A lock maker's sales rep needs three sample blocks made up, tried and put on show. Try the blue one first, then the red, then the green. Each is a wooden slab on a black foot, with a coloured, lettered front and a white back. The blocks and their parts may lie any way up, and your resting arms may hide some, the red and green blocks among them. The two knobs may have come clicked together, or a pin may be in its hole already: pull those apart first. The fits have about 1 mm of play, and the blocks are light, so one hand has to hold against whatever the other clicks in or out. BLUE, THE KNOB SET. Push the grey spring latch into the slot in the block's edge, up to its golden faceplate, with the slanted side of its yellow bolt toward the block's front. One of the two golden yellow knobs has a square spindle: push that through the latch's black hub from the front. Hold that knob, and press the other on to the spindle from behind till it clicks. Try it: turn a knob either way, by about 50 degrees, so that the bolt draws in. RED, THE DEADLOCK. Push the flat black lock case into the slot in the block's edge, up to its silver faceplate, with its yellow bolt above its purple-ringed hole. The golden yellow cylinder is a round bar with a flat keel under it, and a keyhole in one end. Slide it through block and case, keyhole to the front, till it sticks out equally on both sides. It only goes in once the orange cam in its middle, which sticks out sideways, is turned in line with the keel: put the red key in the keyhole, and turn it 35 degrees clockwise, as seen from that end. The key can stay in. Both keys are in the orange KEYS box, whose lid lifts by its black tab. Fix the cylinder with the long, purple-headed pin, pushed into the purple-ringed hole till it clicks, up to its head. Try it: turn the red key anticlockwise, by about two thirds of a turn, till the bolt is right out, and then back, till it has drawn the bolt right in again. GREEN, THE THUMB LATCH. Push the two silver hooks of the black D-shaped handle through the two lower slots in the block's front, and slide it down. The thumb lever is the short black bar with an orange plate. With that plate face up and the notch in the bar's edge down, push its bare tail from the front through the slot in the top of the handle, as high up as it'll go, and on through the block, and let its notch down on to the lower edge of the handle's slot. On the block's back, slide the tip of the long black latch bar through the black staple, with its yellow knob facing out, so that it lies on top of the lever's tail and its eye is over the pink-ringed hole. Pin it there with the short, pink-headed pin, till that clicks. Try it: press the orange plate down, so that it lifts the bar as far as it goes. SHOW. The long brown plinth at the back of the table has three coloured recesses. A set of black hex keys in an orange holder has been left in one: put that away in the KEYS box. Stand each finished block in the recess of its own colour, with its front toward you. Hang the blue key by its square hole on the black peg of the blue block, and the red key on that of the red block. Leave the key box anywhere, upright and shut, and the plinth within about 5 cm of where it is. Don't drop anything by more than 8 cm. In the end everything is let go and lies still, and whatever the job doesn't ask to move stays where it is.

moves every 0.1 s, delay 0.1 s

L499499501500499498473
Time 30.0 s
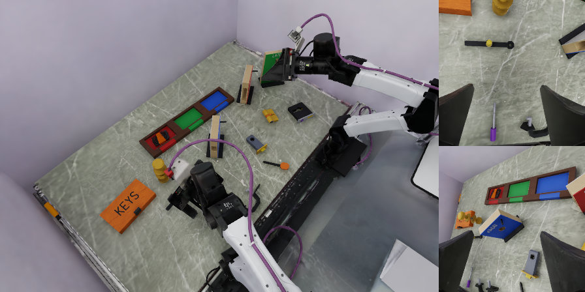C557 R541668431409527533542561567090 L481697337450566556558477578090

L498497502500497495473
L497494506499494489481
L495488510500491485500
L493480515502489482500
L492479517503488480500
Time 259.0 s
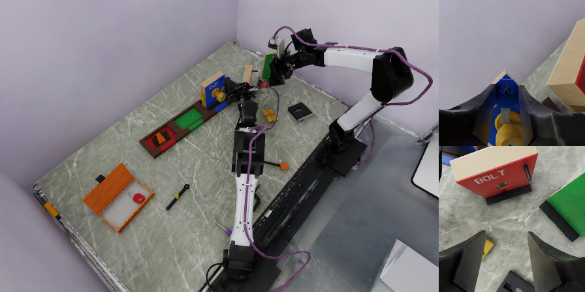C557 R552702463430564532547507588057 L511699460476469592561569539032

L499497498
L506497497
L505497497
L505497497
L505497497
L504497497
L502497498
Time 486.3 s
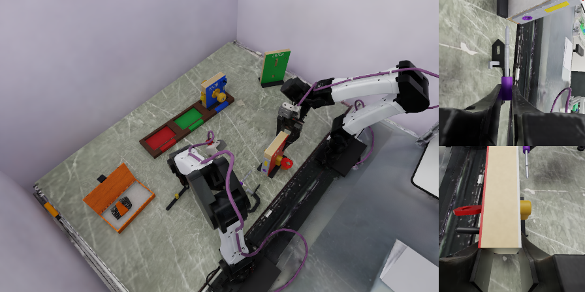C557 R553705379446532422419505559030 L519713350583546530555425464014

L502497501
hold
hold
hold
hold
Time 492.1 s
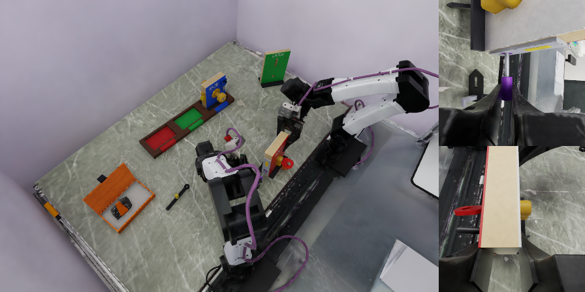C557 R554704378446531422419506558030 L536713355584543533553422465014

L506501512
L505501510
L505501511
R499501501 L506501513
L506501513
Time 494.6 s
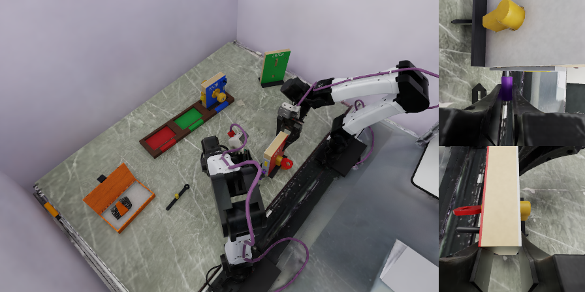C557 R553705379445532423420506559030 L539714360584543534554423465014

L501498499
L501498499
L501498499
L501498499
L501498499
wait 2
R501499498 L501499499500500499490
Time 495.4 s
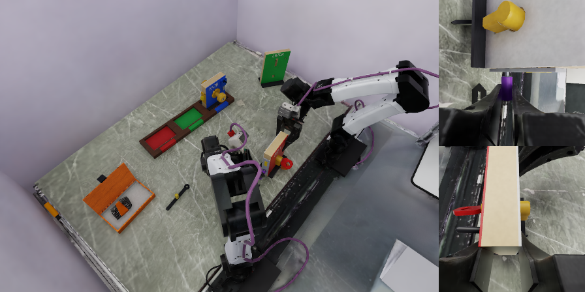C557 R553705379445532423419505559030 L539713360584543534554423465014

R501499497500499500490 L501499500
R501497497499498501490 L501498502
R500496497 L502498504501500500490
R500496497499498502490 L502498506503501500490
R500496497 L502498508504501501490
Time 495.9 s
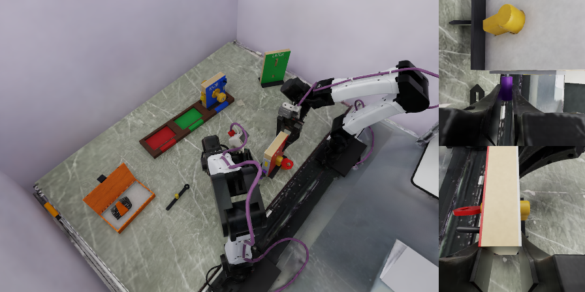C557 R553704378446531422419505558030 L540713360584543533553423465014

R499497498 L501498509504500501490
R500498499 L501498511505500501490
R500498499 L501498511505501501490
R500498499 L501498512506501502490
R500498499 L501498512506501502490
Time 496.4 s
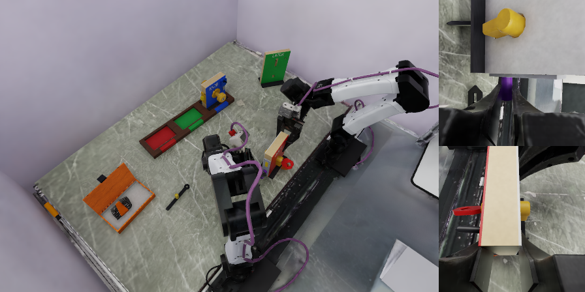C557 R553704378446530421418505558030 L540713360585542533552422466014

R499497499 L501498512507501502490
R499497499 L501498512507501502490
R499497499 L501498512507501502490
R499497499 L501498512507501502490
R499497499 L500498512507501502490
R499497499 L501498512507501502490
R499497499 L501498512507501502490
R499497499 L501498512507501502490
R499497499 L501498512507501502490
R499497499 L501498512507501502490
R499497499 L500498512507501502490
R499497499 L500498512507501502490
R499498501 L499498511506500502490
R499499502501500500490 L499498511506500501490
R500500502 L498499508504500501490
R500501502500501500490 L498499505503500501490
L498500502501500500490
L498500499500499500490
L498501499
L498501498499499500490
L498501498
L498501498
L498501498
L498501498
L498501498
L498501498
L498501498
L498501498
L498502498
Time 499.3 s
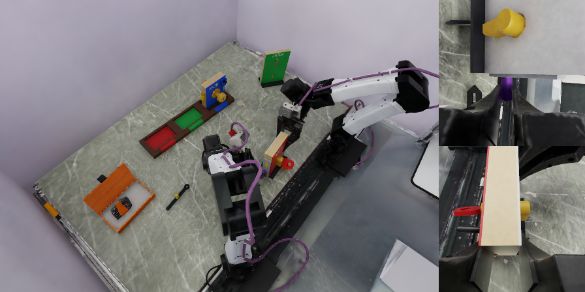C557 R554704378446529421418505558030 L540713360585542532552421466014

L499502498
L499502498
L499502498
L499502498
L499502498499500501517
L499502499500500501517
L499502499500500501515
R504502496499499497490 L498503501
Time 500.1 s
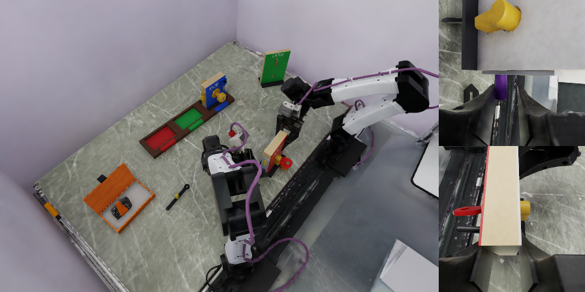C557 R552704379445529422419503559030 L541712359586541532550420468029

R505502496499499497490 L498503502
R505502496499499497490 L497503502
R504502497499499497490 L497503502
R504502497499499497490 L497503503
R503501497 L498503502
R503501498 L498502502
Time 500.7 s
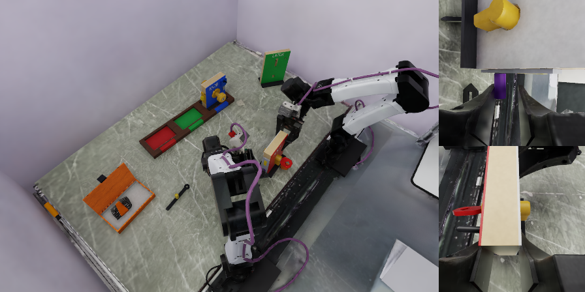C557 R553704379445530422419504559030 L541712359586541531550420468030

R502500498 L498502502
R501499498 L498502503
R500498499 L499502502
R499498499 L499501502
R499498500
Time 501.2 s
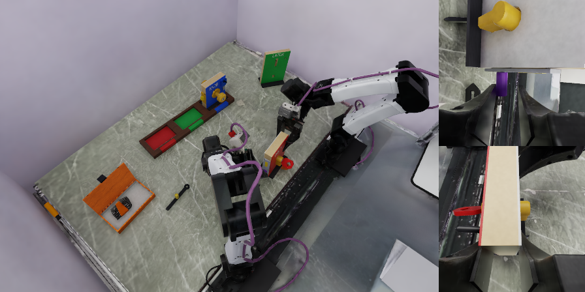C557 R554705379446531422419506559030 L540713359585542532552421467030

R498497500
R498497500
R498497500
R498497500
R498497500
R499498500 L497499501
L494497501
L488492501501501502500
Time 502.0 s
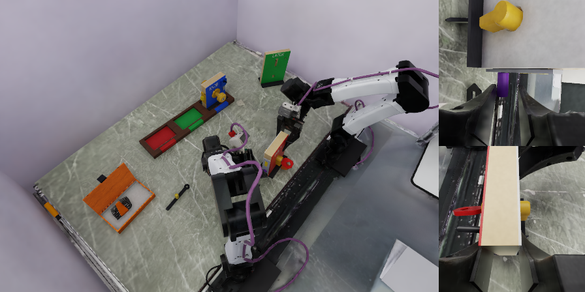C557 R554704379446531422419506559030 L540713359585542532552421467030

L482486500502502503500
L481481501505504508500
L485480498507506512500
L491480493508509516527
L492477492511509519527
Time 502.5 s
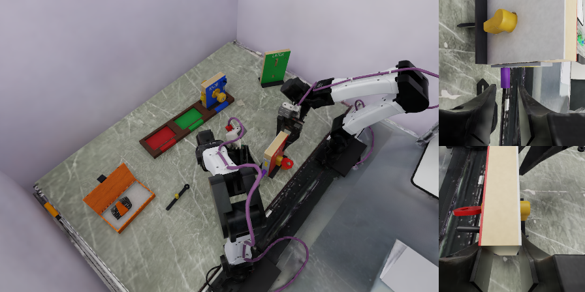C557 R554705379446531422419506559030 L535708361582547533557429459033

L493474491512510520519
L493475490512511521500
L492479490511511521500
L490483489511511521500
L489492489510511521500
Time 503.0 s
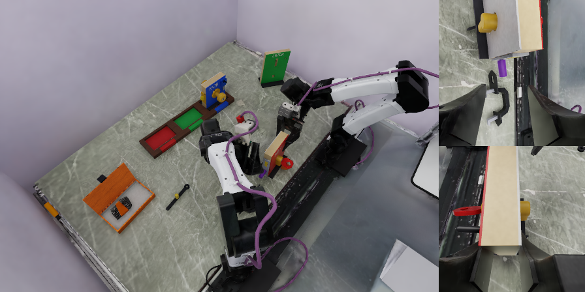C557 R554705379446531422419506559030 L532699359573560533565453440056

L488498490511511522500
L487503493511511522500
L486506495512511522500
L485509495511511522500
L484512494511511522500
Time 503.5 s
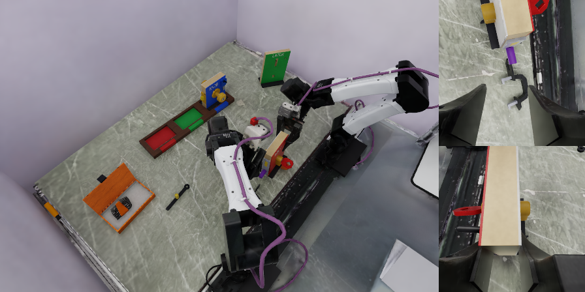C557 R553704379446531422419506559030 L529697357561572535564481426056

L483512495511511523500
L482511498511511523500
L482508500512512523500
L481507501512512523500
L481506501511511524500
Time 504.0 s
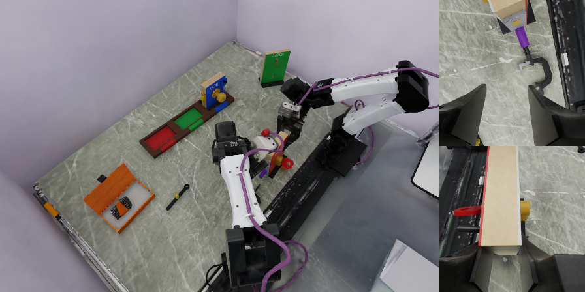C557 R553704379446530422419506558030 L524699355546580538554509416056

L480504501511511524500
L480502502511511524500
L479502502510511524500
L479501502510511525500
L480500503510511525500
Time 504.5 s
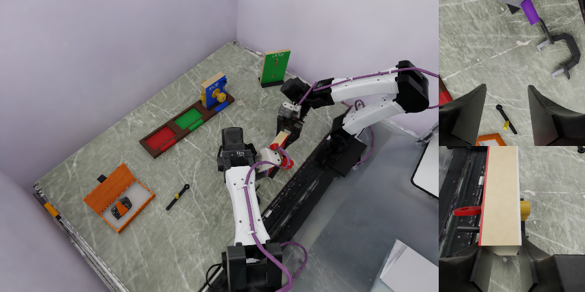C557 R553704379446530422419506558030 L518700355530585544535533412056

L479498503510510525500
L479496503510510525500
L479494504509509525500
L481494503508508524500
L484495504506506520500
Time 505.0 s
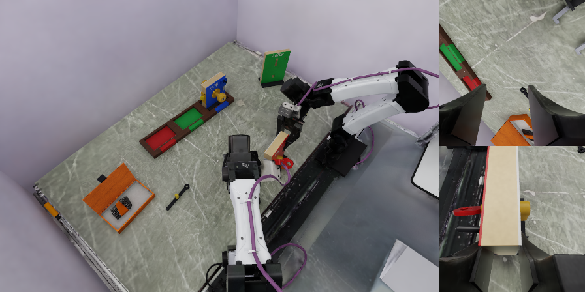C557 R553704379446530422419506558030 L513698354513585552511551414056

L485497503505505517500
L486496503504504516500
L487496502504504516500
L490497502503503512500
L491498502503502510500
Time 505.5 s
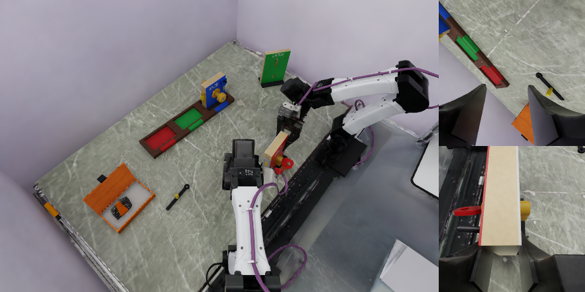C557 R553704379446530422419506558030 L509696355502583556493556418056

L491499502503501509500
L493500502502501507500
L495500502501500505500
L496501502501499503500
L497501502
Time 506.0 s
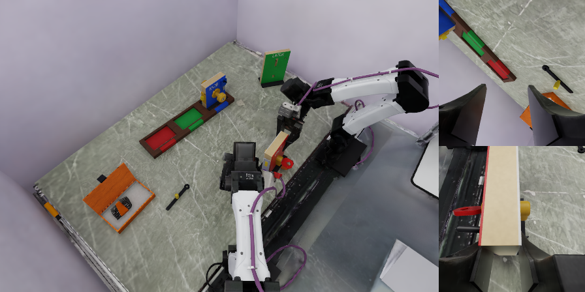C557 R553704379446530422419506558030 L507695355497581558486557419056

L497502502
L498502502
L498502501
L499502501
hold
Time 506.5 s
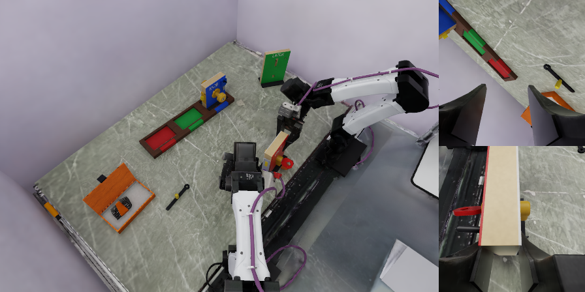C557 R553704379446530422419506558030 L507695355496581559485558420056

hold
R493497504500502498490
R487494507500505497490
R475488515499509494490
R466483521499513492490
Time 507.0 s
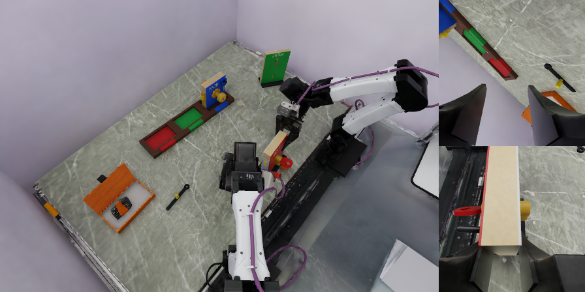C557 R552704379446530422419507559030 L507695355496580559485558420056

R462483525499515491490
R460485528499517490490
R460486529499519489490
R458487531498520488490
R467490526500518491490
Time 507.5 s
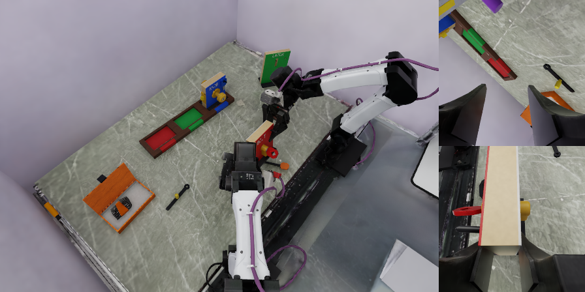C557 R540696385440531426428518567030 L507695355495581559486558420056

R466490528499518492490
R465489530499519492490
R458486534498521492490
R465488530500519495490
R465486530499520496490
